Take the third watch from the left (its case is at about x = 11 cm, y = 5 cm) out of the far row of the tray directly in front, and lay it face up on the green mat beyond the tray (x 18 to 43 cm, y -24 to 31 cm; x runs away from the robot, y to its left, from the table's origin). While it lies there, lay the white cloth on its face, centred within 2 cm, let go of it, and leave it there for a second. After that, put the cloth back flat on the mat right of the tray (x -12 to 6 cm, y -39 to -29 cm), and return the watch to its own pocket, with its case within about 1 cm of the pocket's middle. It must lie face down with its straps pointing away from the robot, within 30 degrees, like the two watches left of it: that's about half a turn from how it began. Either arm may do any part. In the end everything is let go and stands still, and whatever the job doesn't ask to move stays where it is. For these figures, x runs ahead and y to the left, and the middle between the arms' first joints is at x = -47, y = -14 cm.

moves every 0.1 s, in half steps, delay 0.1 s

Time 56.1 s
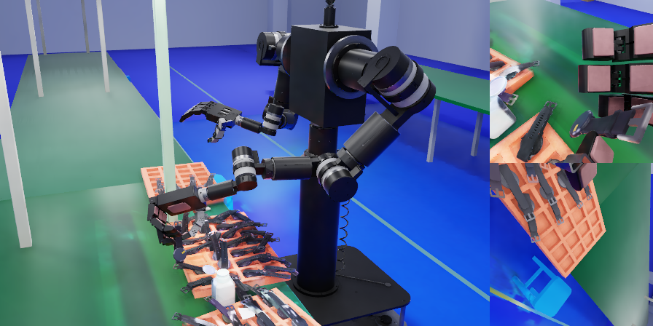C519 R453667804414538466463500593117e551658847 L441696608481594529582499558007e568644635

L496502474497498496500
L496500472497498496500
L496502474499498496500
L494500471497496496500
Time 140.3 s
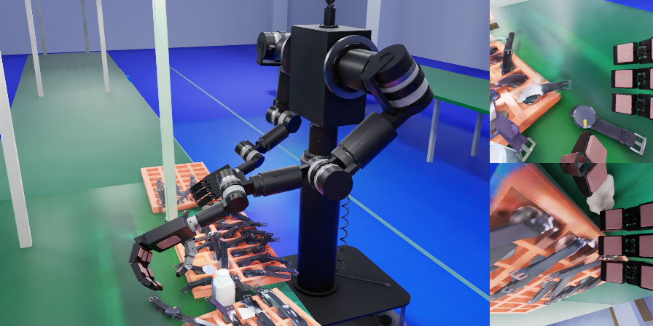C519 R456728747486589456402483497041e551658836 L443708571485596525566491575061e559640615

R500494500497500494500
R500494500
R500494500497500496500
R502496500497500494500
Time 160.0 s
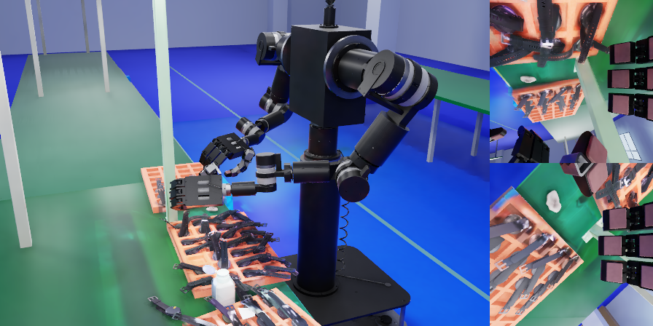C519 R470690741505564423402486483041e545653865 L449678685447456572568427506056e588652646

L509490523516498500500
L506496515508500501500
L508496515510500500500e503508481
L511492519516498500500
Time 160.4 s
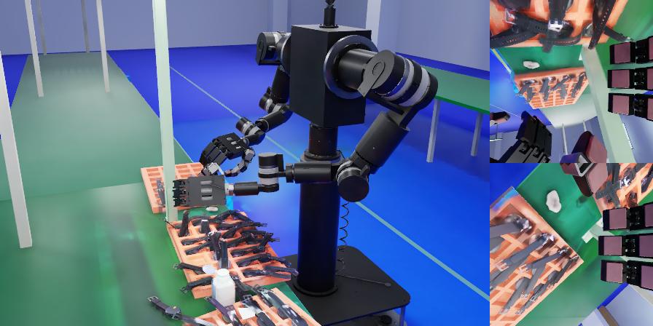C519 R470690741505564423402486483041e545653865 L451676689446449567568426499056e590652646

L513490522520498499500
L511494521516498500500
L513494518516498500500
L515492520518498499500
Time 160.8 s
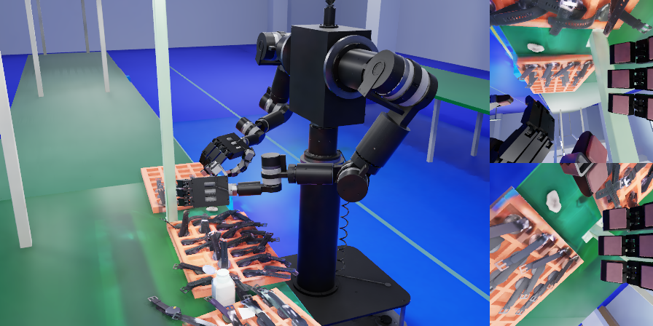C519 R470690741505564423402486483041e545653865 L453674693445441559568427491056e591653644

L515494522520498499500e502506486
L511496517514498500500e497506482
L510496515512498500500
L513494516516498500500
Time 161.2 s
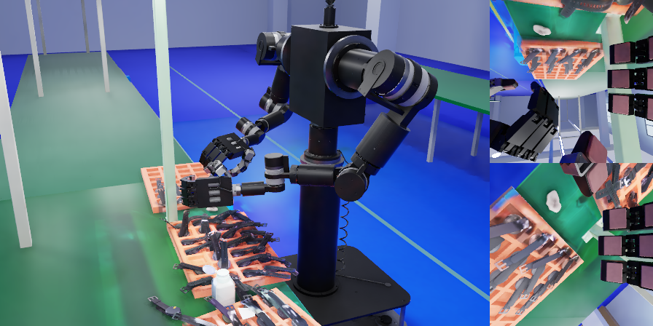C519 R470690741505564423402486483041e545653865 L455673697443434550568428483056e591654642

L513496516516500500500
L510496515514498498500
L507498509508498499500
L507498507510500500500e497502490
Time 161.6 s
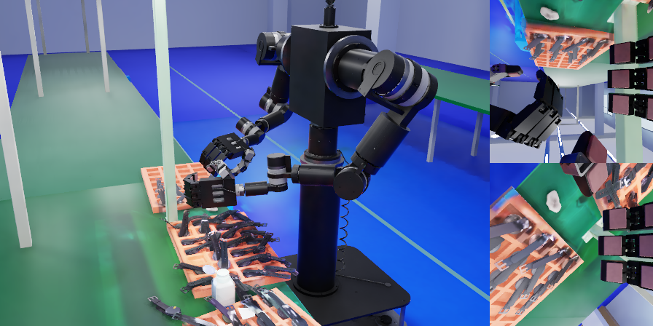C519 R470690741505564423402486483041e545653865 L458672700442429541567430475056e592654643

L509498509512500498500e497502490
L509498509510498499500
L507498509512498500500
L507500509510500499500
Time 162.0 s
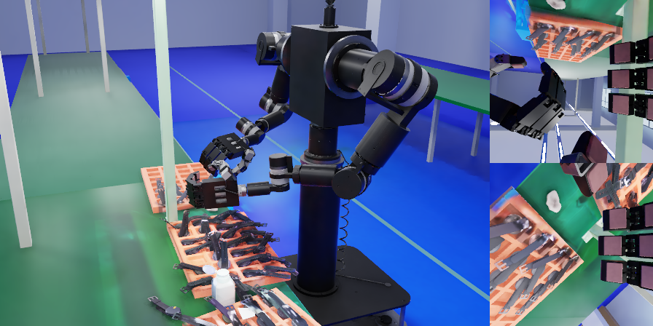C519 R470690741505564423402486483041e545653865 L460671701441426533567433469056e592655643

L507500507508498499500
L505498505508498499500
L505498507504500499500
L505498503506500499500e497502490
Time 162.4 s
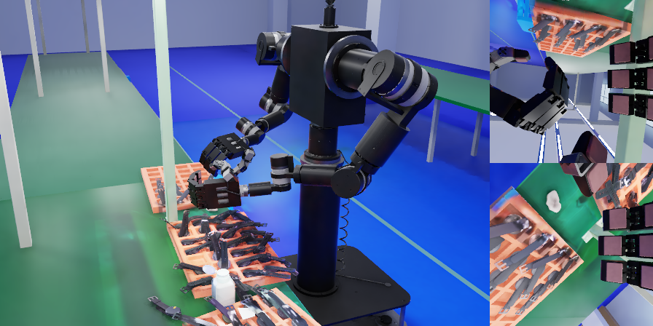C519 R470690741505564423402486483041e545653865 L461671702440425529567434467056e592655643

L505498505506500499500e494502489
L505498503506498499500
L505498503
L505500503504500499500
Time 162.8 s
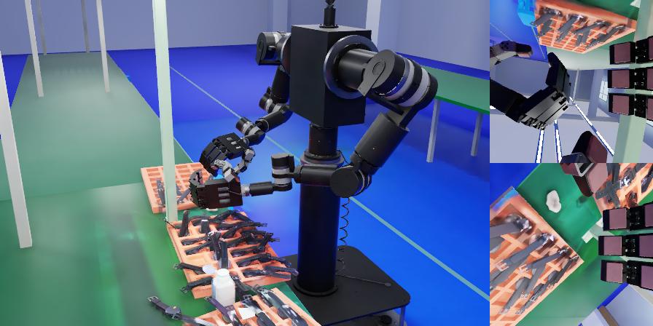C519 R470690741505564423402486483041e545653865 L462671703440424525567435465056e592655643

L504498501506500501500
L505500503
L503500504504500499500
L503498504
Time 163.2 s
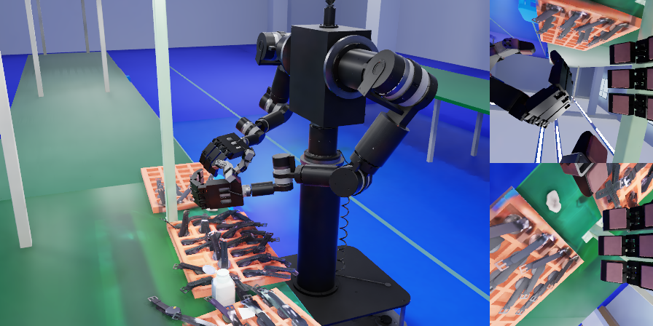C519 R470690741505564423402486483041e545653865 L463670704440423522567436462056e592655643

L505498503504498499500
L505498503506498499500e495502493
L503500504e495502491
L502498502504500499500
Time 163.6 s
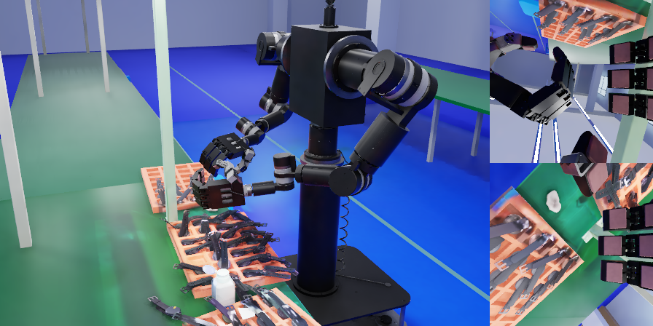C519 R470690741505564423402486483041e545653865 L463670705439423519567437461056e592655643

hold
hold
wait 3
R500500500500498500520
R500500500500498500520
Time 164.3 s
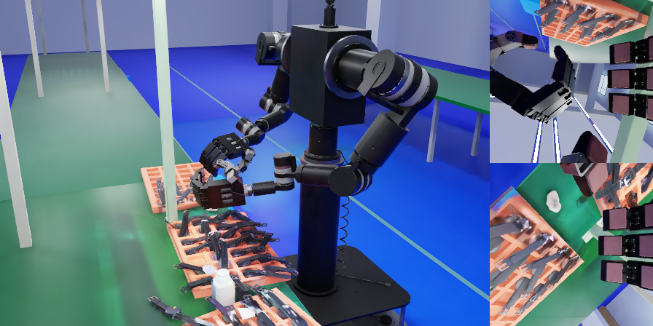C519 R470690741505564423403487482055e545653865 L464670705439423518567437460056e592655643

R500500500500500500506
hold
hold
hold
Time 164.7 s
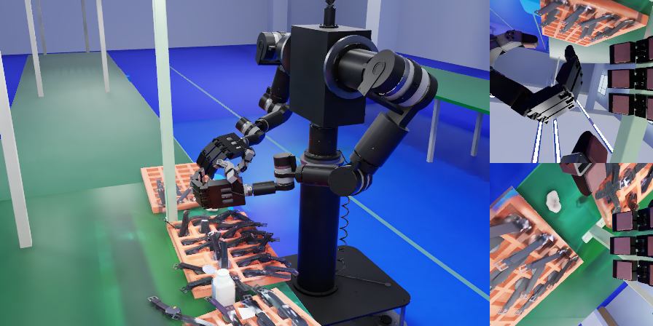C519 R470690741505564423403487482061e544653865 L464670705439423518567437460056e592655643

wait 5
R500500500500500500514
R500500500500500500514
hold
hold
hold
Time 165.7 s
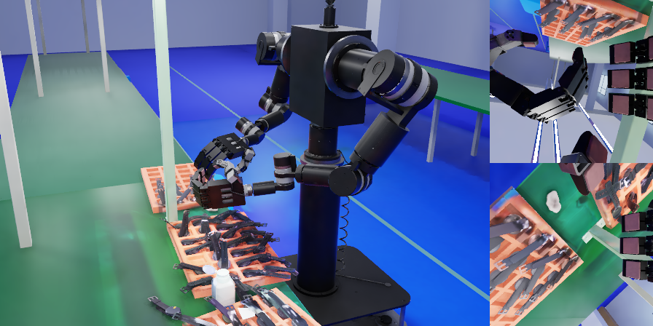C519 R470690741505564423403487482074e545653865 L464670705439423518567437460056e592655643

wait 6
R496512503500504500500
R493522505502508500500
R493526505504510497500
R490526503502510498500
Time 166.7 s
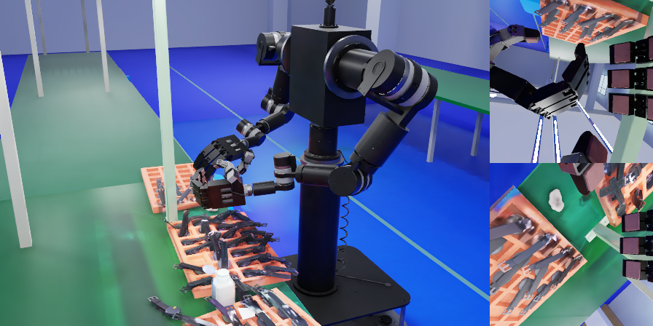C519 R469694742502565424402487487074e548654862 L464670705439423518567437460056e592655643

R490526503502510500500
R494522503502508500500
R494522503502508498495
R493526505502510498495
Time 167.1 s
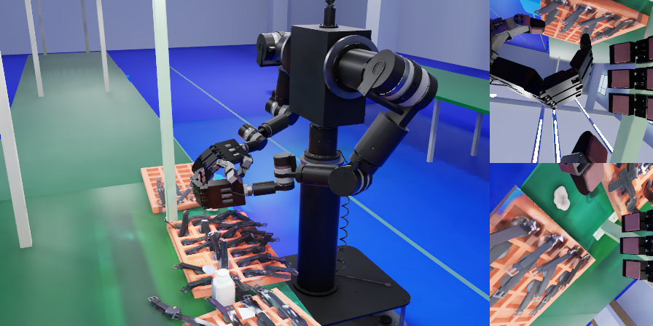C519 R467698743498566425401487492072e553654857 L464670705439423518567437460056e592655643

R493526505502510498500
R493526505504510497500
R490526503504510499500
R492520503502508500500
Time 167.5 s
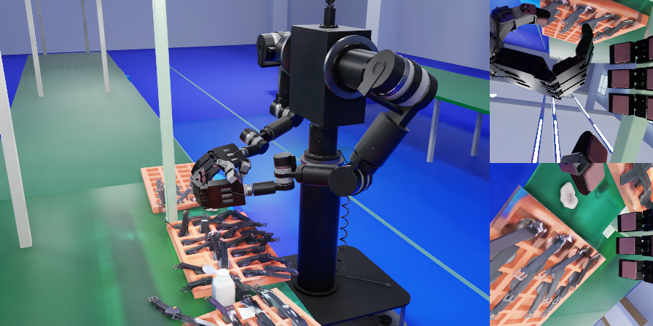C519 R465705744492568427401488500069e558655850 L464670705439423518567437460056e592655643

R494522503502508498500
R492526503502510498500
R492526503502510498500
R494526503502510498500
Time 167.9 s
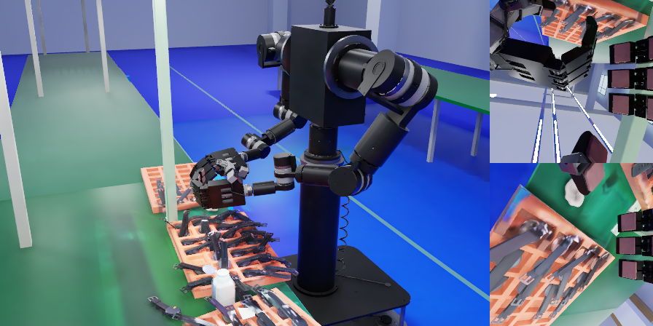C519 R463710745488569429401489507069e562655843 L464670705439423518567437460056e592655643

R494524503502510498500
R496518503502508498500
R496516503
R498518502
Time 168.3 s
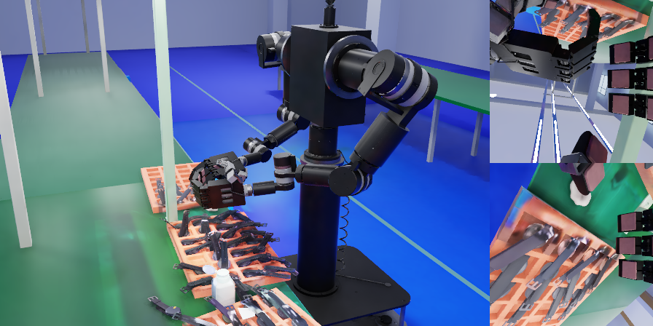C519 R463714745485570430401490512069e564655837 L464670705439423518567437460056e592655643

R498518500e502500484
R498516500e504500483
R496516503
R498514502500502500500
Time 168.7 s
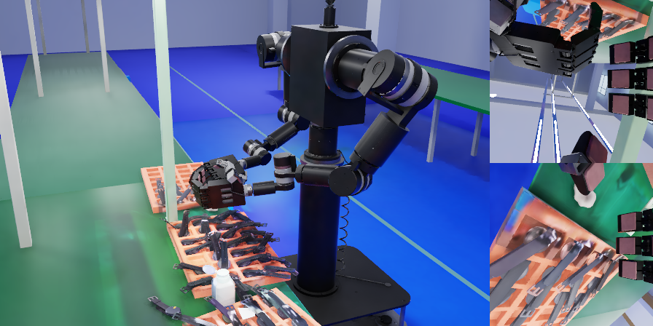C519 R462718746485570430401490512069e564655835 L464670705439423518567437460056e592655643

R498512500
R498508500
R498506500
R500508500
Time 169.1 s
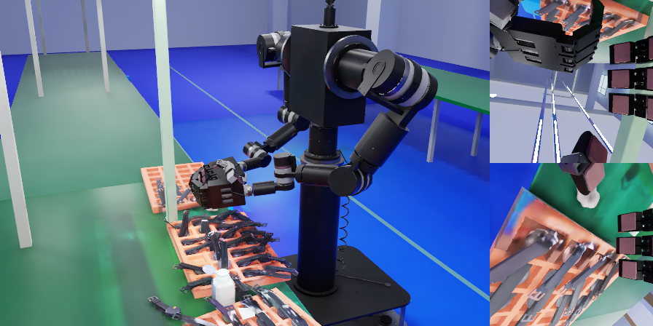C519 R462720746484570430401490513069e563655833 L464670705439423518567437460056e592655643

R500508500
R500508500
R500508500
R500506500
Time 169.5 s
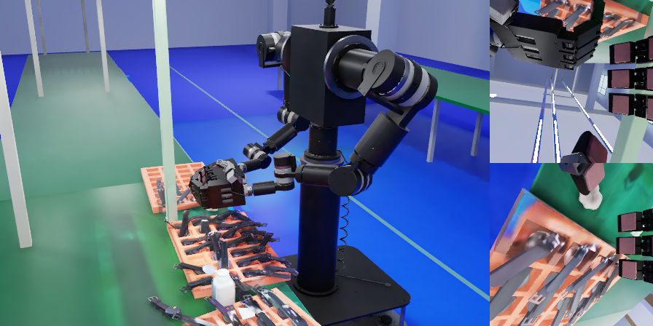C519 R462721746484570430401490513069e563655833 L464670705439423518567437460056e592655643

R500506500
R500504500
R498504500
R498504500
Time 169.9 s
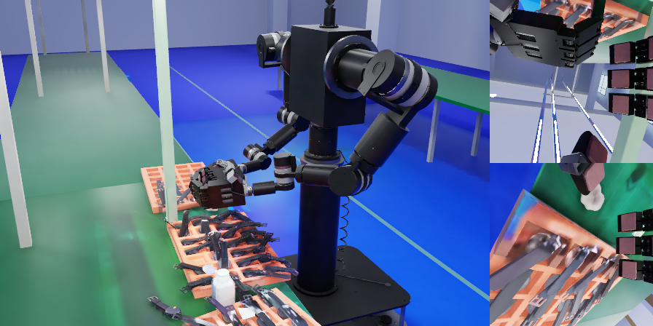C519 R462722746484570430401490513069e563655832 L464670705439423518567437460056e592655643

R500504500
R500506500
R500506500
R500504500
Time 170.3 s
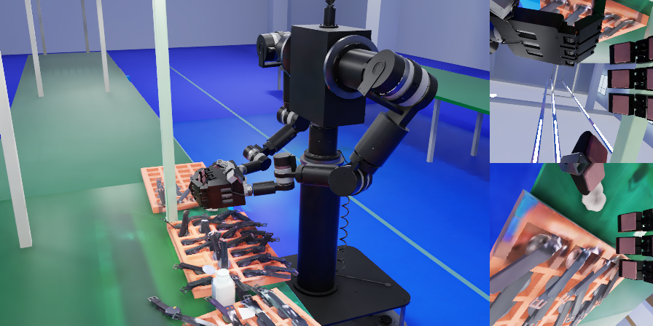C519 R462723746484570430401490513069e562656832 L464670705439423518567437460056e592655643

R500504500
R500504500
R500504500
R500504500
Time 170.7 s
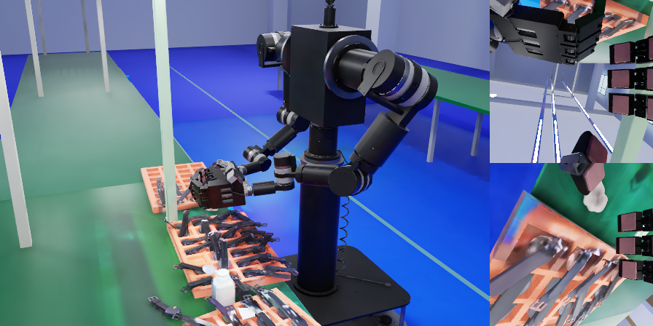C519 R462724746484570430401490513069e562656831 L464670705439423518567437460056e592655643

R500502500
R498500502
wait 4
R500502500500500500494
R500504500500500500494
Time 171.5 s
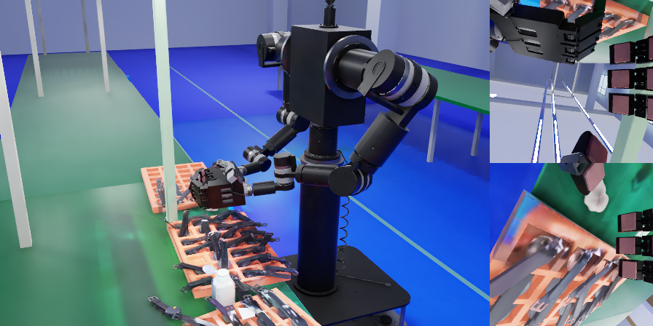C519 R462725746484570430401490513062e562656831 L464670705439423518567437460056e592655643

R500504500
R500504500
R500506500
R500506500
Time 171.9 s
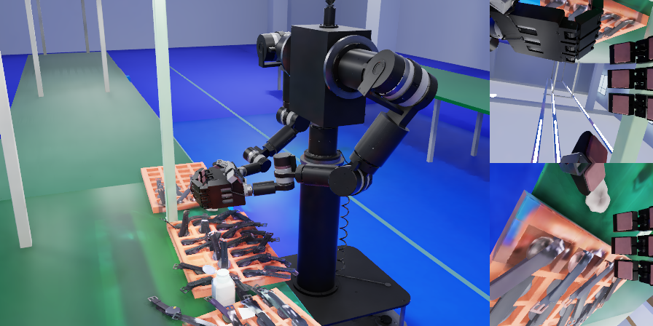C519 R462726746484570430401490513063e561656831 L464670705439423518567437460056e592655643

R500504500
R500504500
hold
R500504500
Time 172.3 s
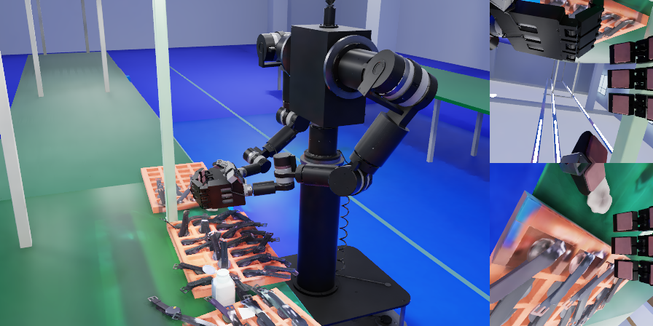C519 R462726746484570430401490513063e561656831 L464670705439423518567437460056e592655643

R500504500
R500504500
R500506500
R500506500
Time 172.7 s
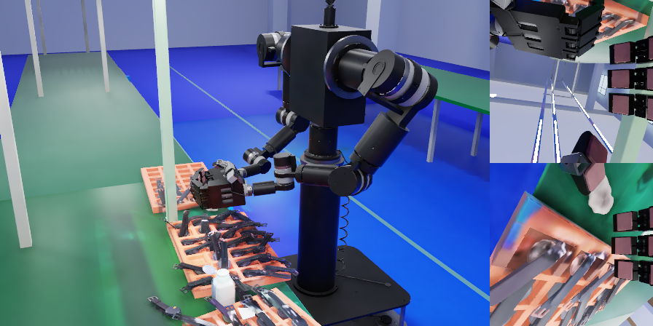C519 R462727746484570430401490513063e561656830 L464670705439423518567437460056e592655643

R500504500
hold
R500504500
R500504500
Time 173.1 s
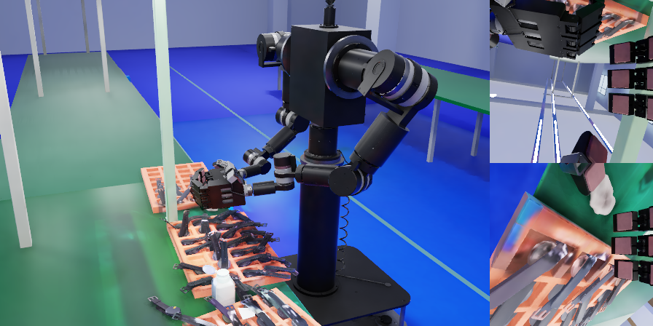C519 R462728746484570430401490513063e560656830 L464670705439423518567437460056e592655643

R500504498
hold
R500504500
R500504500
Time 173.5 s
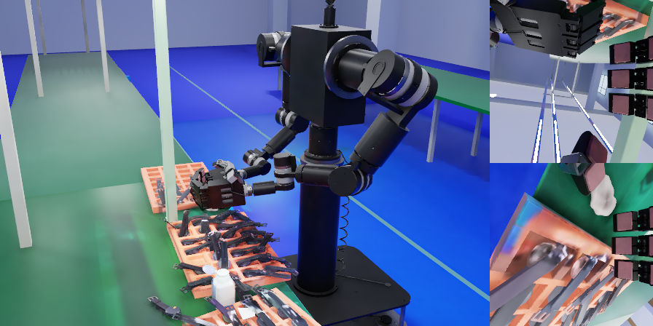C519 R462729746484570430401490513063e560656829 L464670705439423518567437460056e592655643

R500500500
R500500500
hold
hold
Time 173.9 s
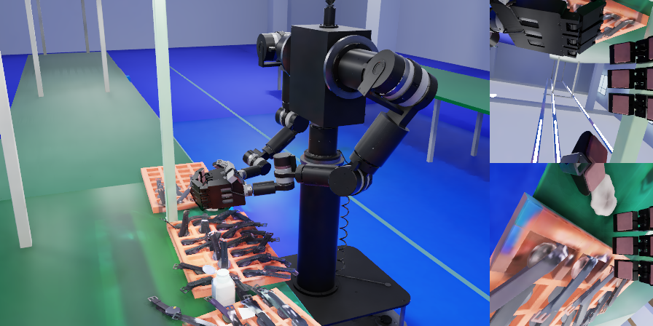C519 R462729746484570430401490513063e559656830 L464670705439423518567437460056e592655643

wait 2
R498500500506494501500
R498502498510488500500
R498502498506492501500
hold
R500502500500500500490
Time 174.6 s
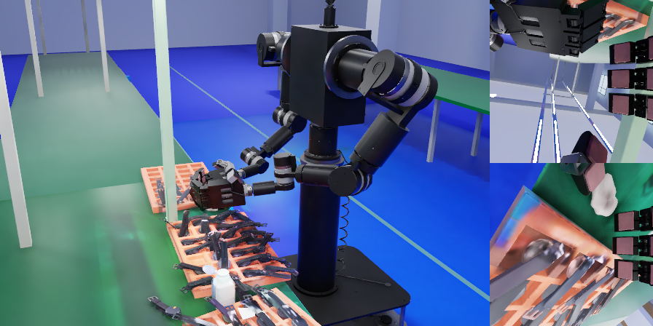C519 R461729746487573433401489507063e558657832 L464670705439423518567437460056e592655643

R500500500500500500490
R500500500500500500494
R500500500500500500492
hold
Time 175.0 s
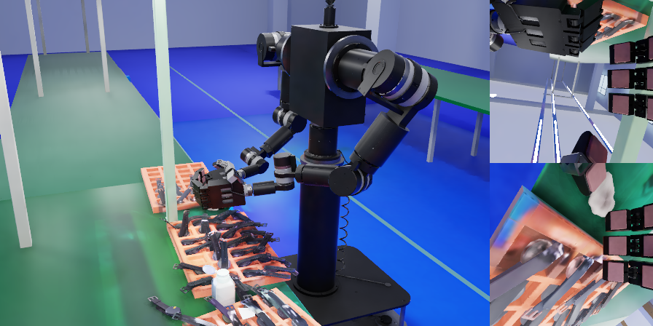C519 R461729746487573433401489507045e558657832 L464670705439423518567437460056e592655643

hold
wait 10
R500498500
R500494500
R502492498
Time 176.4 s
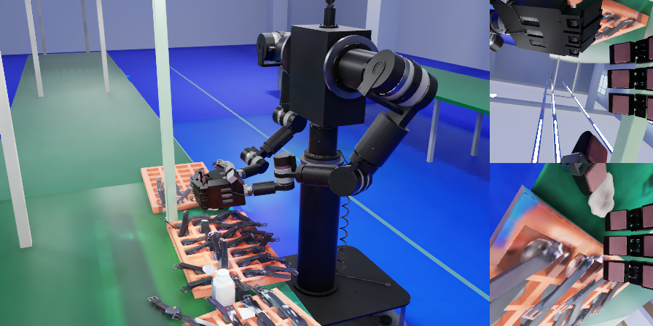C519 R461729746487573433401489507045e558657833 L464670705439423518567437460056e592655643

R502492498
R502494498
R500494498
R500496498
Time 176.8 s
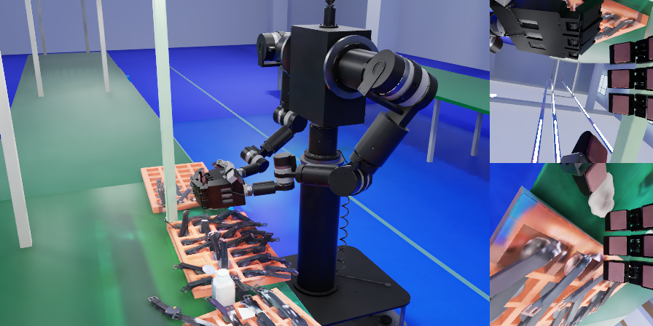C519 R461727745487573433401489507045e558657833 L464670705439423518567437460056e593655642

hold
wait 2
R502488498 L508502499498504500500
R504476497 L518506497498506502500
R504472497 L519508493498506502500
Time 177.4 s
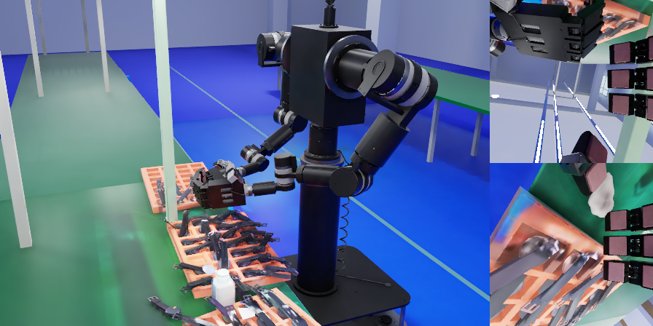C519 R462725745487573433401489507045e559656834 L465670704440423520566438458055e594656641

R503472495 L519508495496508501500
R501478496 L516506496
R502478498 L516506496498504500500
R504474497498498500500 L518506495498506502500
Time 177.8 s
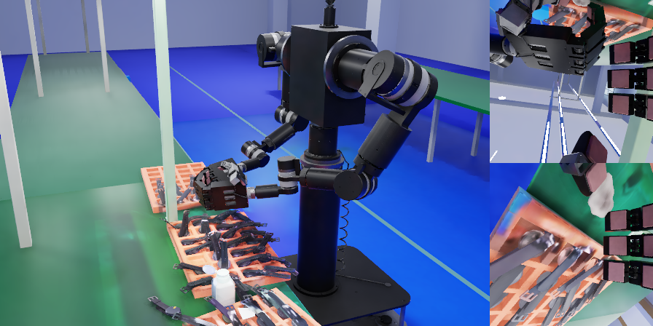C519 R462720744487573433401489507045e561656836 L469671704441423524565437457055e596657637

R506474497496496501500 L519508493498508502500
R504474497498496500500 L519508495496508501500
R504478497498496500500 L516506496
R504478497494492501500 L516504496498504502500
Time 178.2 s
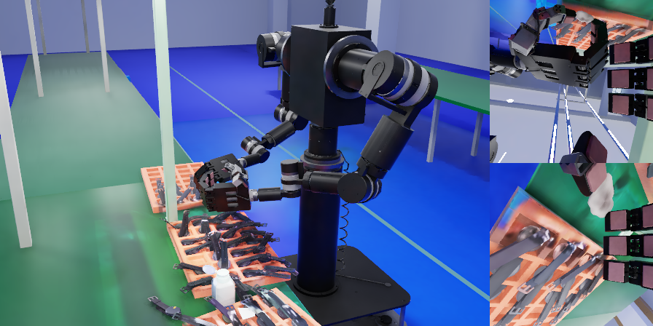C519 R463714743489572431401490504045e560656841 L473673703443423528563437455055e599658632

R506476497492488501500 L518506495498508502500
R504474499492488503500 L519508495498508500500
R504474499490488503500 L519506495498506500500e519504491
R504478499492490501500 L516506496498506500500e516502498
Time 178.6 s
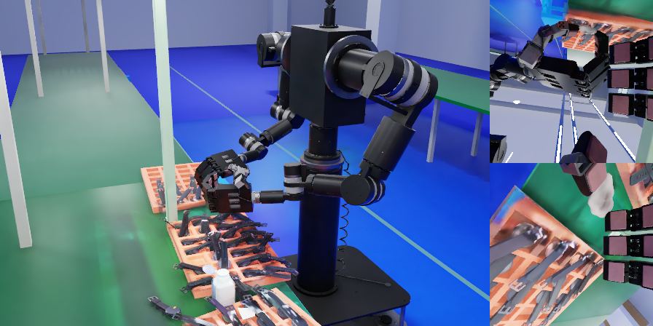C519 R465709742495566425401488496045e556656848 L477674702446422532561437452055e601659629

R504478499494490501500 L514506498498506502500
R506474497492488503500 L514504498496506503500
R504474497490486503500 L516504500496506501500
R504474497490486501500 L516504498498506500500
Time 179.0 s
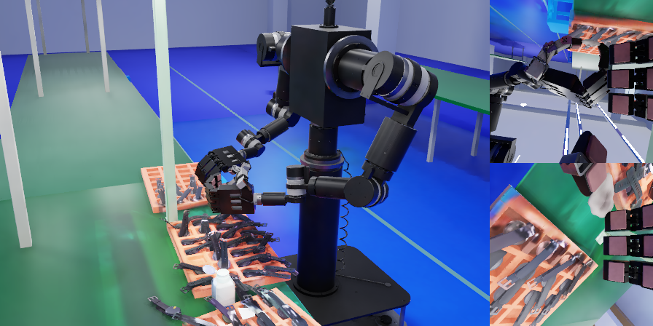C519 R466703742501561421402487488045e551655854 L480675702448422536560437450055e603660626

R504478499494490501500 L512504500498506502500
R504478499494490503500e488496516 L510504502
R506474497490488501500 L511504504498504500500e513500508
R504474499490488501500 L513502506498504500500e516502510
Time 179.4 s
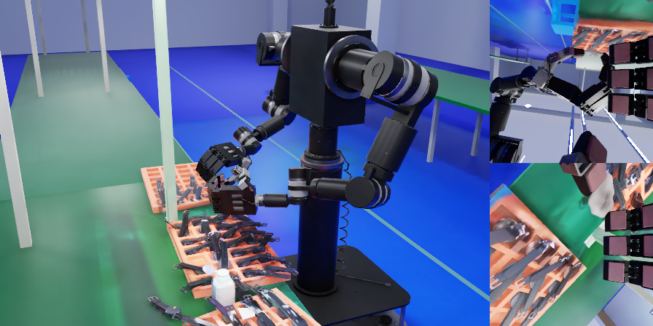C519 R467698741508556418403485481045e547654859 L483675702450422539558437449055e604660624

R504474499492488503500 L513502504498504500500
R502478498494490503500 L511500504
R504478497492490501500 L507500507498502500505
R506476497490488501500 L507500509498504500505
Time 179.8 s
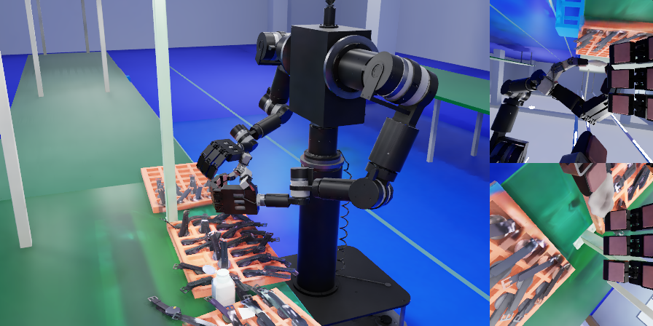C519 R468693741514552416405483474045e543654863 L485676703451423541558437448057e606660625

R506476497492488501500 L508498511
R505474495492488501500 L505498509500502502500
R503476495492490503500 L505498509
R503480495492490503500 L506500511498504500500e508500511
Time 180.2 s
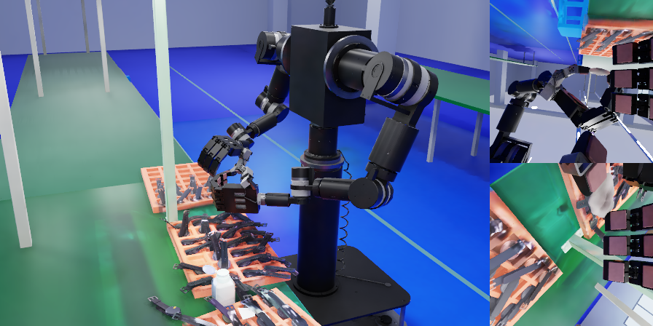C519 R470687739521546414408479466045e538653865 L486675706453422542557437447060e606660625

R507478491492490501500 L508500511e510500515
R506476489492490501500 L505500509498502500500
R509476491492488501500 L506498511498504500500
R507476491492488501500 L505498509
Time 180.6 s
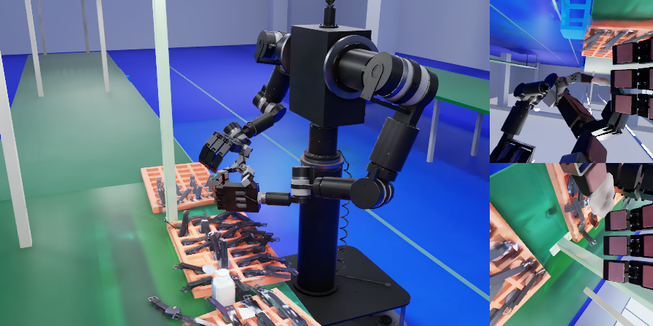C519 R472682737529540413411477460045e535653866 L488675708454423544555436447060e607660627

R503486493494494501500 L505498505
R503486491494494501500
R508480487494490501500
R508478487494490503500
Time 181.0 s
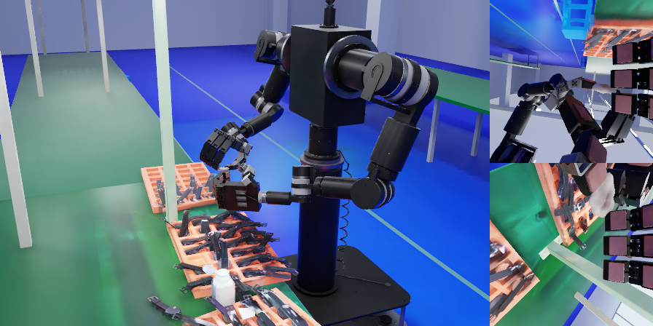C519 R473679735534536413414474456045e531653865 L488675709454423544555436446060e607660627

R508478487492492503500
R508480485492490501500
R508482487494490501500
R506480487494492501500
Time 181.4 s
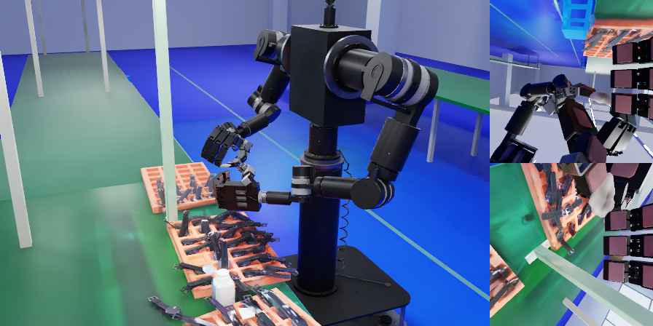C519 R475675733539533414418471451045e528653864 L488675709454423544555436446060e607660627

R508480487492492501500
R510480484492490501500
R510478484492490501500
R508478485492490501500
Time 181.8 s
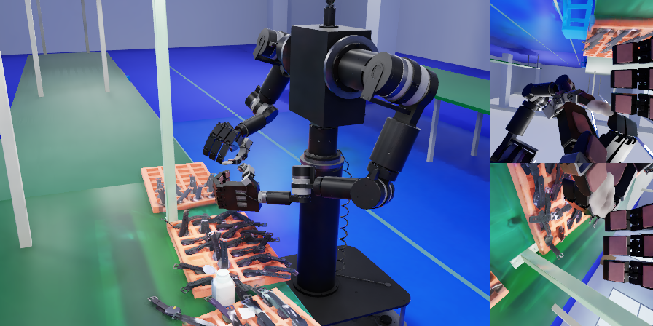C519 R477670729546527415422467447045e524654861 L488675709454423544555436446060e607660627

R508480485492490501500
R508480485492490501500
R508480485492490501500 Le504500512
R508480485492490501500 Le504500512
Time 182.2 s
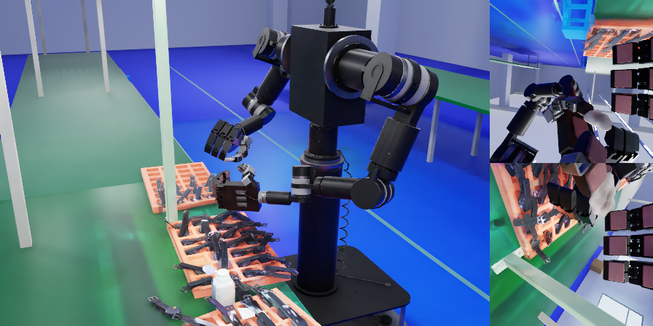C519 R479665726552523418426463443045e521655858 L488675709454423544555436446060e608660627

R508482485492490501500
R508482485494492501500
R506484487494492501500
R508492487494494503500
